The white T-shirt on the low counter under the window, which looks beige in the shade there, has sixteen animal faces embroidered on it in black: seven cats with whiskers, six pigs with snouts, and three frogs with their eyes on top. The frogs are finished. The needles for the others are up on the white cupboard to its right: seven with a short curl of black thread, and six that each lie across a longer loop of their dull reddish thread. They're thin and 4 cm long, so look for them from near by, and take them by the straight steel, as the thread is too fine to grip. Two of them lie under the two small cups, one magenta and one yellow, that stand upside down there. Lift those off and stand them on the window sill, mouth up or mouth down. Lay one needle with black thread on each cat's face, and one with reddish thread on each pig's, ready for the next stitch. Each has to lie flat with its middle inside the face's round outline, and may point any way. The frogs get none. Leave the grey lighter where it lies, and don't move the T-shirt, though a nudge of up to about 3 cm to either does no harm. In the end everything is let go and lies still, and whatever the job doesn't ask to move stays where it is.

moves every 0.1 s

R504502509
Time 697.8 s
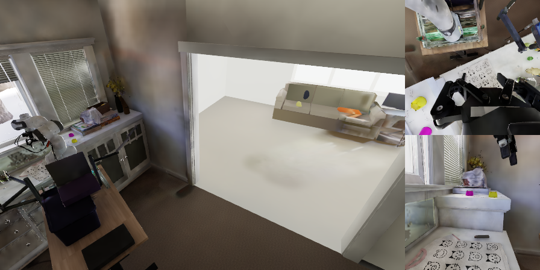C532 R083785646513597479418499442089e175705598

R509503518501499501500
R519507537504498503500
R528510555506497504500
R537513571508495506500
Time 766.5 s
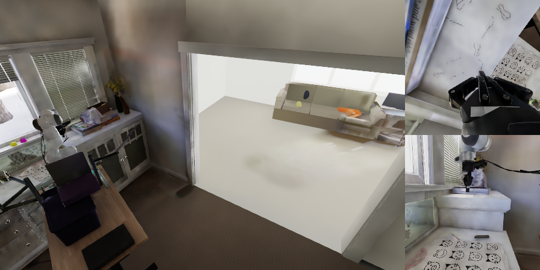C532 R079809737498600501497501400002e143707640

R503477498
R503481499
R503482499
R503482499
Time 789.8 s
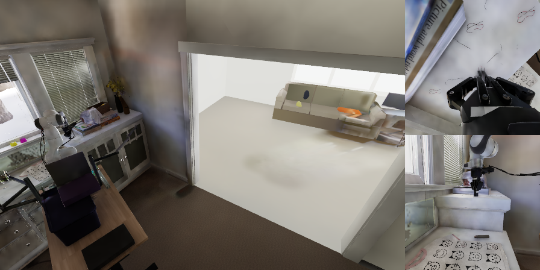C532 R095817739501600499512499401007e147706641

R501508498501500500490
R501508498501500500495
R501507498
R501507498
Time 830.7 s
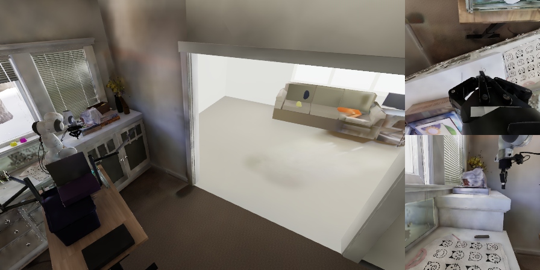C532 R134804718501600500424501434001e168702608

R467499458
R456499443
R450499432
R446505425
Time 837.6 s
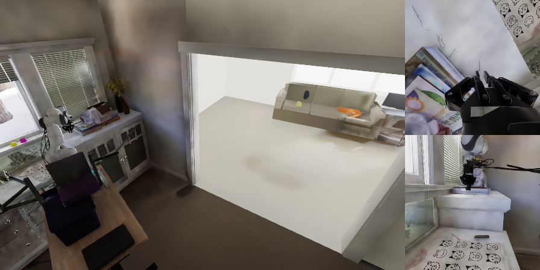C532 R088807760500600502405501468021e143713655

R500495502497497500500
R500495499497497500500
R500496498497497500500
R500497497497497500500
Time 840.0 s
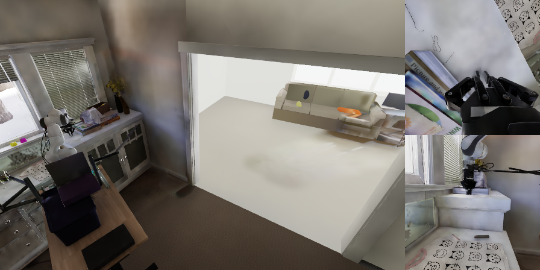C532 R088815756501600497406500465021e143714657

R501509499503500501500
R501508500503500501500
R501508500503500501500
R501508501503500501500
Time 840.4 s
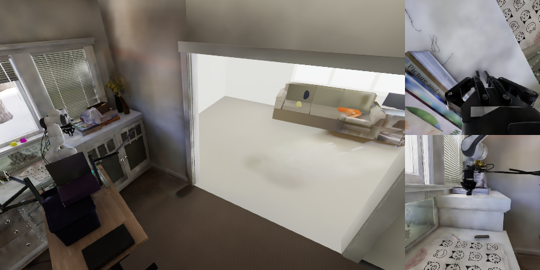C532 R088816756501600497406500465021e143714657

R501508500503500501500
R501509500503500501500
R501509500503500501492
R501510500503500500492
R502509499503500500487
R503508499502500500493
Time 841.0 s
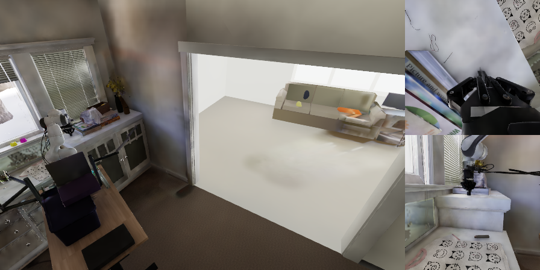C532 R088816756501600498406500465007e143714657

R503508499502500500490
R503507499502500500495
R503507499502500500495
R503507499
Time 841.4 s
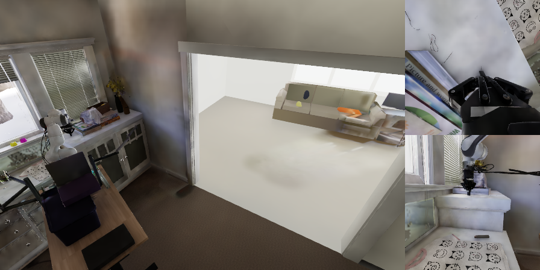C532 R088817756501600498406500465002e143714657

R503499499
R503491499
R503480499
R503469499
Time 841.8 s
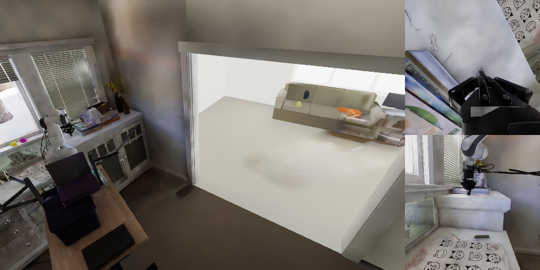C532 R088815756500600499406500465002e143714656

R503462499
R503460497
R502466497
R502473497
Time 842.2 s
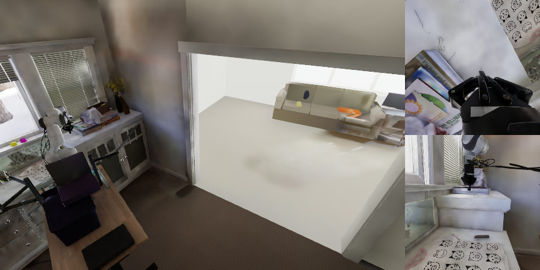C532 R088807756500600501406500465002e144712653

R501482497
R501488497
R501491498
R501492498
R500492498
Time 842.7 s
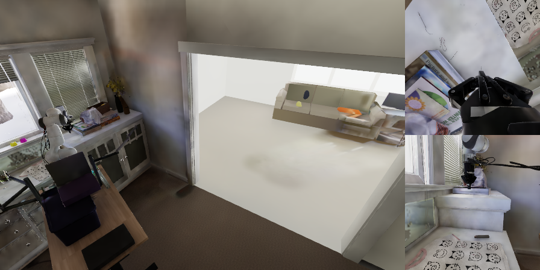C532 R089805756500600500406500465002e144712653

R500492498
R500492498
R500494499
R500497499
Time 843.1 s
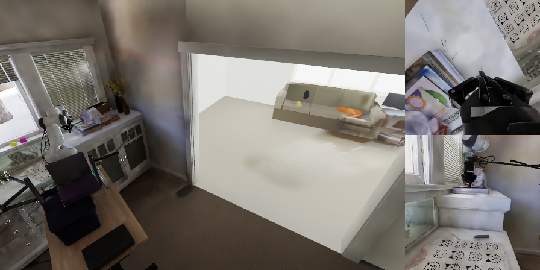C532 R089803756501600499406500465002e144712653

hold
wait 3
R495501491
R491501482
R482501463
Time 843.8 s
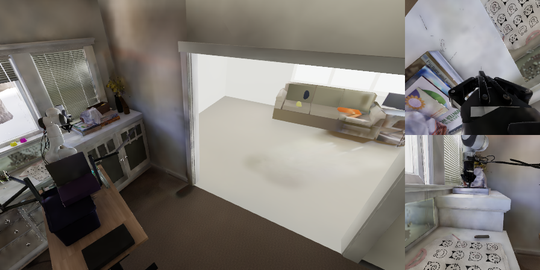C532 R087803754500600499407500464002e144711651

R475501447
R468501429
R463501418502502500498
R461507413503502500498
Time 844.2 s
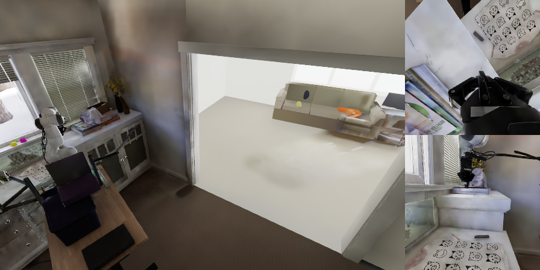C532 R077803735501600496407500462002e144708643

R462513413504503500498
R465527417504503501498
R467538421504503501498
R470551427504503501498
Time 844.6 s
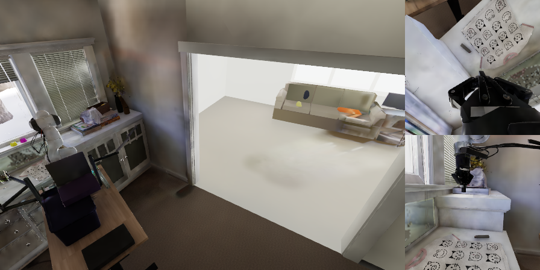C532 R064809709502600497408500462002e145704632

R472559431504503501498
R472563434503503501498
R471563436503503501498
R469564438503503501498
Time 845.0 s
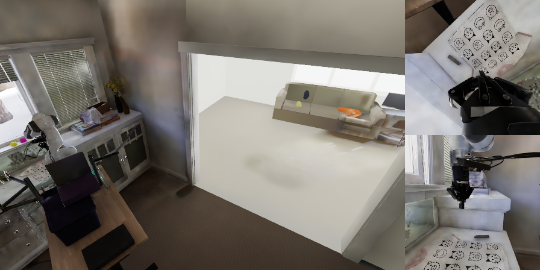C532 R056826687502600497407500463002e142705630

R467565439503502501498
R466566440503502501498
R465567440503502501498
R469567449502501501498
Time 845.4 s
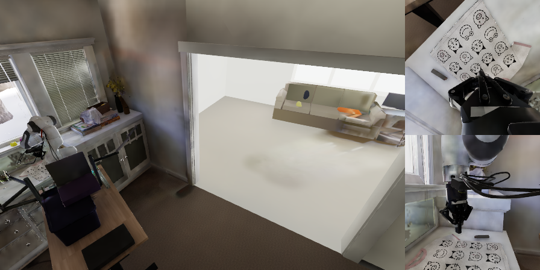C532 R048844668502600499407501464002e134708634

R472568457
R479560472
R485553485
R489541496501502502498
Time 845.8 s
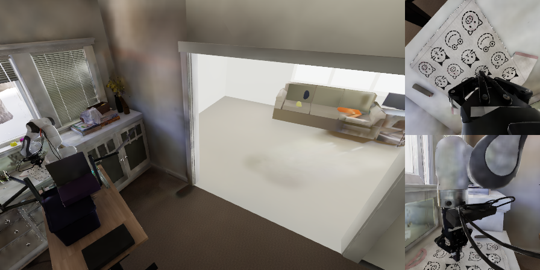C532 R044861657503600498407502463002e125713640

R490531501502502502498
R490521503502501502498
R490516501502501503498
R490510500502500503498
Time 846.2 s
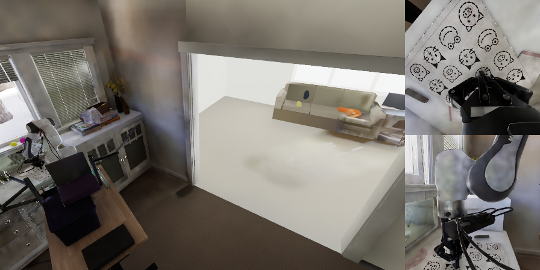C532 R044866658503600498407502464002e121717642

R491507500502500503498
R492505500
R493504500
R493504500
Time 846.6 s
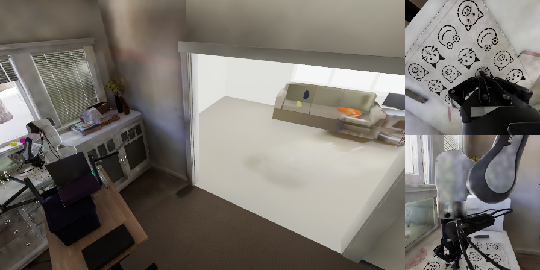C532 R043867658502600499407502464002e120717643

R493504499
R495504499
R496504499
R498502500
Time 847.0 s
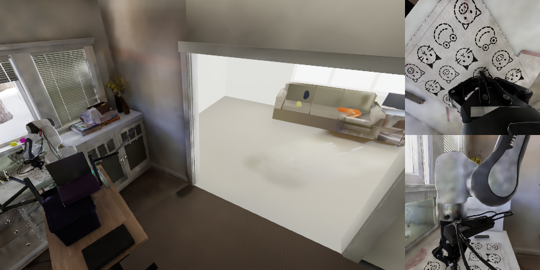C532 R042868658500600500407500464002e119718643

hold
hold
hold
hold
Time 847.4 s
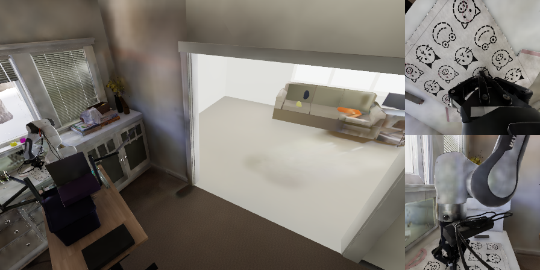C532 R041868658500600500407500464002e119718643

hold
hold
R501499499500500499518
R501498499500500499518
R501489500500501499515
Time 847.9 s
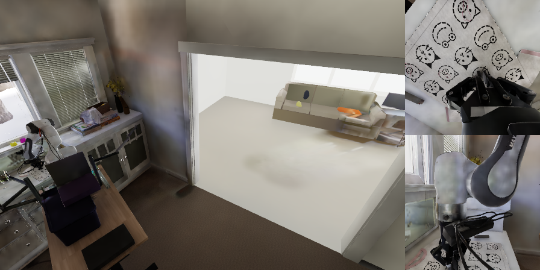C532 R041868658500600500407500464017e119718643

R502479501500501499506
R505461508
R509445514500502499500
R517434531499503499500
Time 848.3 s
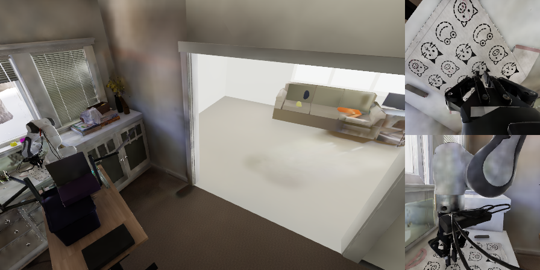C532 R040860662499600501406500466020e123715641

R524429546499503499500
R529429557499504499500
R531432560499504499500
R530434560499504499500
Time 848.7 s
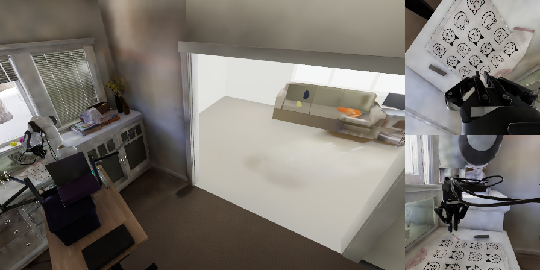C532 R046840680500600503404500472020e134708636

R529436559498504499500
R527437558498504499500
R526438558498505500500
R525439559497505500500
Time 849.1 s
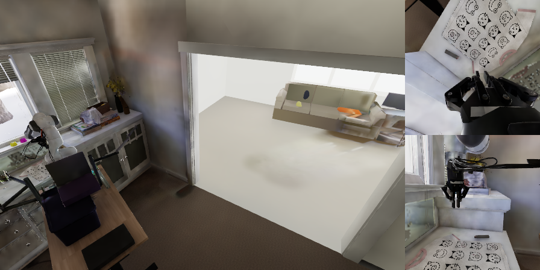C532 R053822701500600506402502478020e140706634

R524441559497505500500
R524448564497504501500
R524456568496504501500
R524471573496504501500
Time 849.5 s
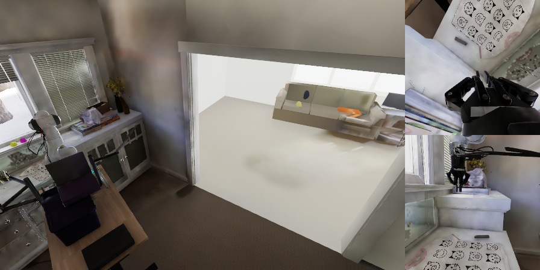C532 R062806722501600508401502485020e143706637

R523484578496504501500
R521498582496504501500
R520507585496503501500
R520510585496502501500
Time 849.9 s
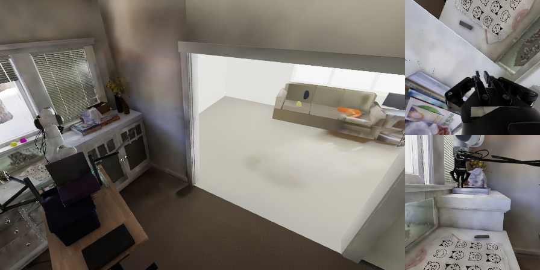C532 R070803747500600508400501492020e140711648

R519510585496501500500
R515508574496501500500
R511505564496500500500
R506503548497499501500
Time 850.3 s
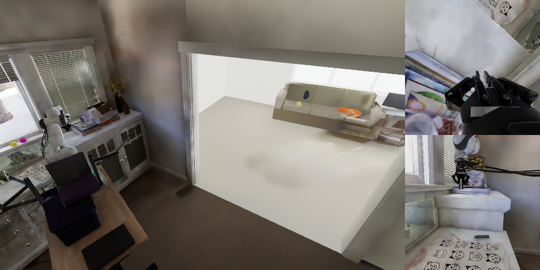C532 R076805768501600507400501496020e137719661

R502502535497498501500
R500500523497498501500
R499499515497497501500
R498499508497497501500
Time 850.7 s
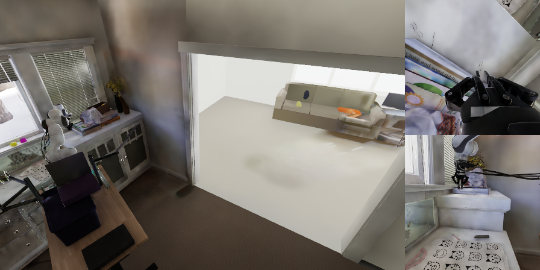C532 R077806776501600507400501497020e135725667

R498499504497497501500
R499499501497497501500
R499499500497497501500
R499499500497497501500
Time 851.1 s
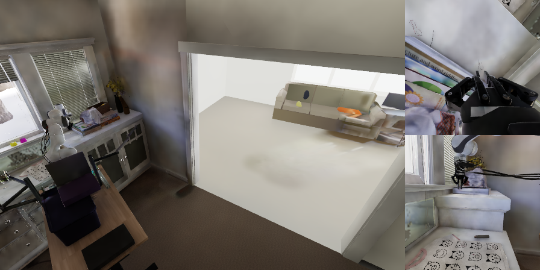C532 R076806777501600507400502496020e135726668

R499499499497497501500
R499500500498498501500
hold
R498501499
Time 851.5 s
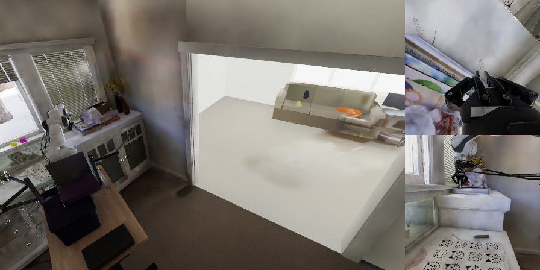C532 R077806777502600505400502494020e134726669

R497500498
R498500498
R498499498
hold
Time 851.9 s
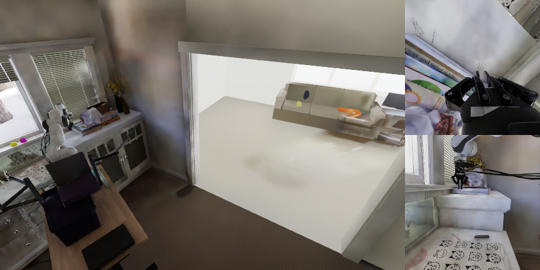C532 R076806777501600505400501494020e134727669

hold
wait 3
R501507494
R501514489
R502522488
